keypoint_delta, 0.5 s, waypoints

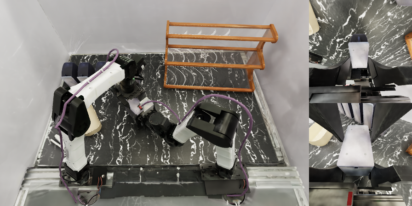R -93 793 411, -65 25 71, 74 1 67, 61. L -118 722 439, -13 98 12, 74 2 68, 59. Camera 849, -2 86 51, 100 2 0

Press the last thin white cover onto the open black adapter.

R500500500515500514485500486 L500508505488502479517500506
